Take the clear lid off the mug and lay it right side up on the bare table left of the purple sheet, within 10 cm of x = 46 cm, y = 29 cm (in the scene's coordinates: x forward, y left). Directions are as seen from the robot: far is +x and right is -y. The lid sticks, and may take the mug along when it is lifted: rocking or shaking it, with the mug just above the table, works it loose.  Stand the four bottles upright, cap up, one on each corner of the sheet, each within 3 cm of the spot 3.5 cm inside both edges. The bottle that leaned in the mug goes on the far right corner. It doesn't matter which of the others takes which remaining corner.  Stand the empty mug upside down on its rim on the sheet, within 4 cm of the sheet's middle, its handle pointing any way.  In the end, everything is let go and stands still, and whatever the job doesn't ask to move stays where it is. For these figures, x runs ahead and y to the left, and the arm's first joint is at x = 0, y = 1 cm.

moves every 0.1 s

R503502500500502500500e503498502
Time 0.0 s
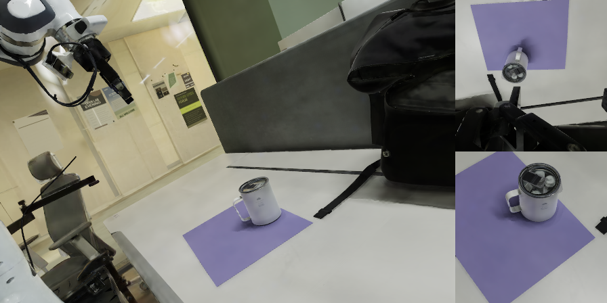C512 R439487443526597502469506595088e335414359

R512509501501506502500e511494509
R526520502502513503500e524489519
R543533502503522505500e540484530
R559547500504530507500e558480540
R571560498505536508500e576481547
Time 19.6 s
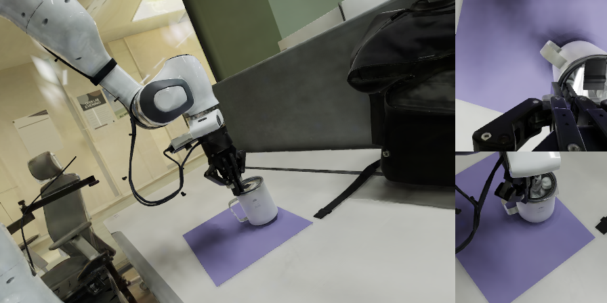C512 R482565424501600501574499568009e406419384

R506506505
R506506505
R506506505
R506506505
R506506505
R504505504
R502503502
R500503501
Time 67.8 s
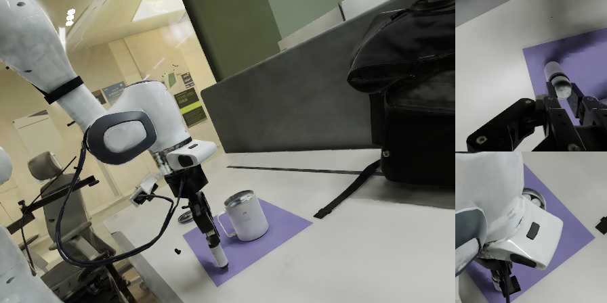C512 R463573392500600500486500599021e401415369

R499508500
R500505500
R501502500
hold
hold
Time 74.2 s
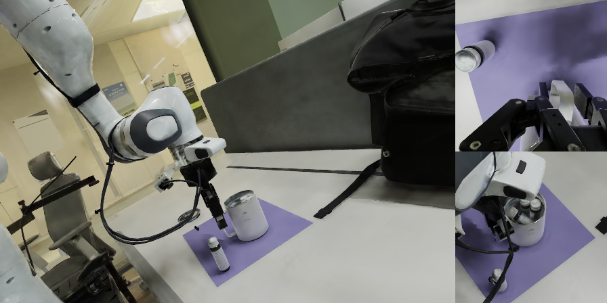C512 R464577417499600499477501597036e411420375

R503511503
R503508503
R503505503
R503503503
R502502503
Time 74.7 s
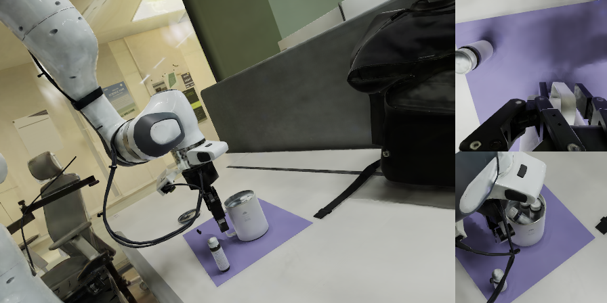C512 R465579417499600499477501597036e413422375

R502502503
R501501502
R500501501501500500464
R500500500501500500464
R500500499501500500467
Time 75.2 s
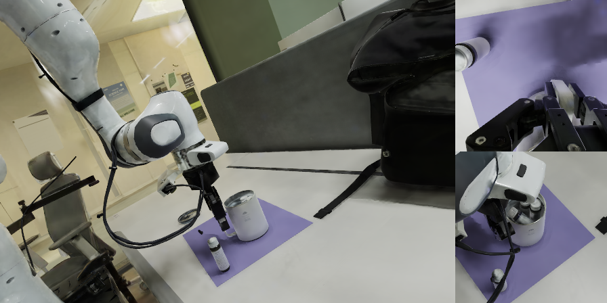C512 R465580418500600500477500597022e413422376

R499500499500500500477
R499500500500500501486
R499500500500500501486
R499500500500500501486
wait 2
R499493500
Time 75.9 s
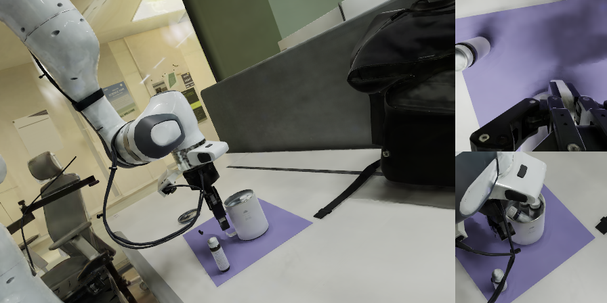C512 R466580418500600500478500597014e413422375

R499486500500501502490
R499478499499506507490
R500470498498510512490
R503466497497513516490
R507465497497515517490
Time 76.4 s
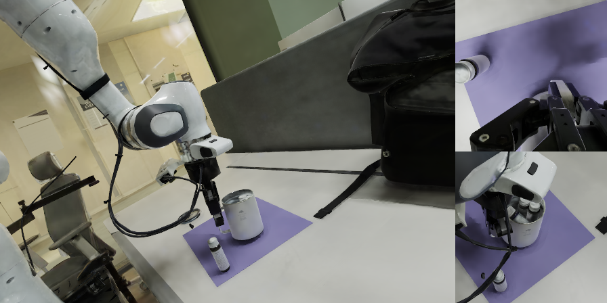C512 R463575418486599500490499600014e412421373

R509466498498515518490
R509468499499516519490
R509471500501516520490
R510473502503517520490
R512475503504518520490
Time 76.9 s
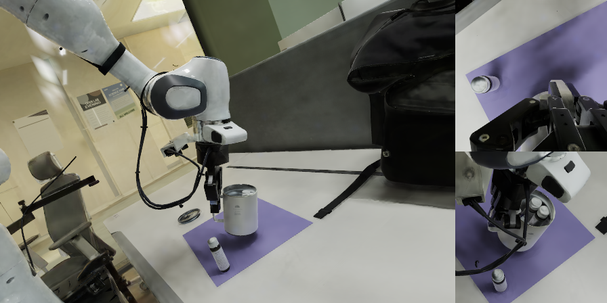C512 R464566416465593503510501600014e413422371

R513476503505518521490
R514477503506519521490
R514477502506520521490
R515478502506520521490
R516477501507520521490
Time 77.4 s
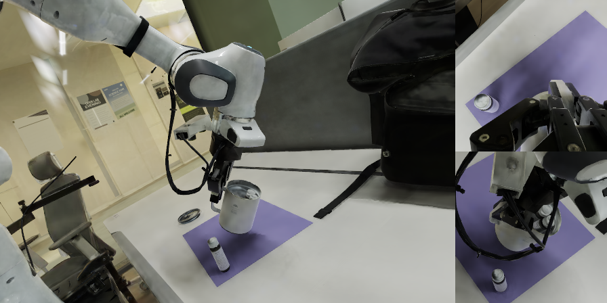C512 R467559416443579522534498594014e421429363

R517478501508520521490
R518478500508520521490
R520479499509520521490
R521480499510520521490
R522483499512520520490
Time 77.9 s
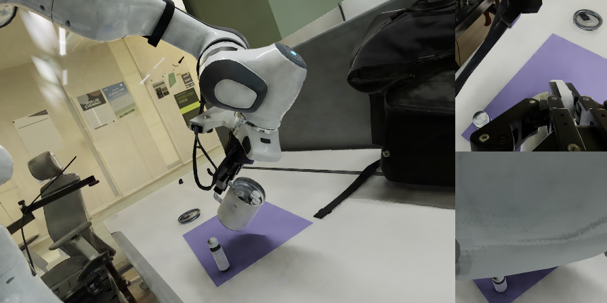C512 R472555415435563543554498584014e427437356

R522486499513520520490
R522492498514519520490
R521496498514519519490
R518500499515519519490
R516503500516519518490
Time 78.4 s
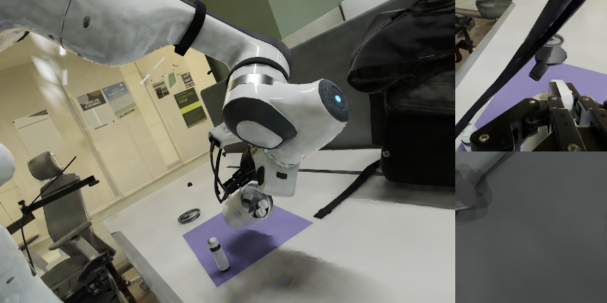C512 R479556414439538570575497566014e433450345

R513504501518519517490
R511505500519518517490
R509505500518516514490
R508504500517514511490
R507502500515511509490
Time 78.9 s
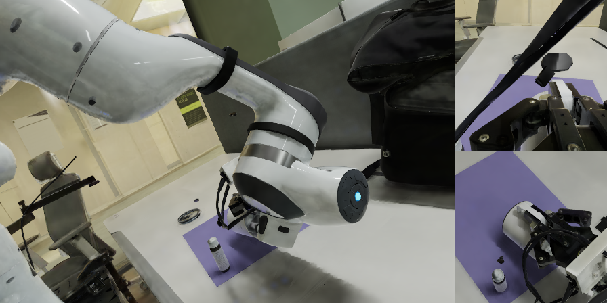C512 R482562415453514587588500548014e436464336

R506498500512508506490
R505497500510506505490
R504495499508504504490
R503497499507503503490
R503499499506503502490
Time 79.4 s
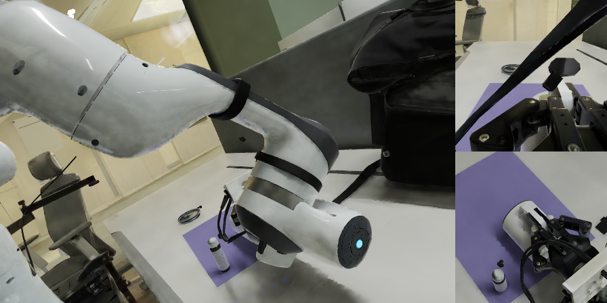C512 R483565415459504591591501541014e436470332

R502499499505502502490
R502498499504501501490
R501498499
R501498499
R501497500
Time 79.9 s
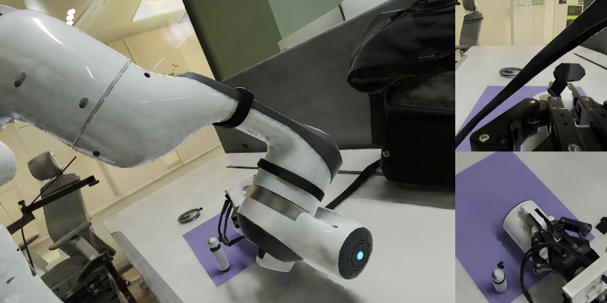C512 R483565415461501592592500539014e436472331

R501497500
R501497500501500500514
R501497499501500500510
R501497499501500500510
hold
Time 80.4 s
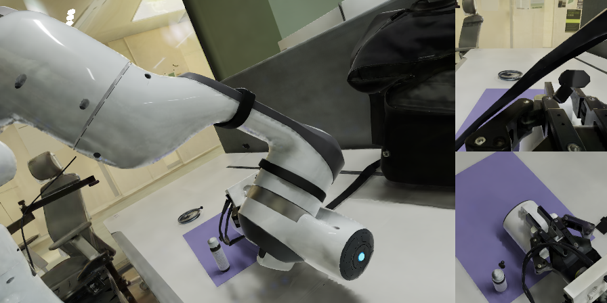C512 R483564415461499592592499539023e436473331

hold
R498502500
R498502500
R498502500
R498502500
R498502500
R498502500
R499502500
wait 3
R499501500494500498500
R499501500489500496500
R499501501482500493500
R497499500476499490500
